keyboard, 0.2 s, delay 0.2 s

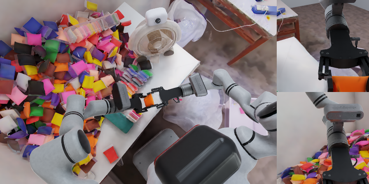R 62 719 157, -96 4 -27, -27 0 96, 54. L 33 739 149, 76 62 21, 27 0 -96, 48. Camera 849, 0 97 26, 100 0 0

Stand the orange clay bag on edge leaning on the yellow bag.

R> x25 L> x19
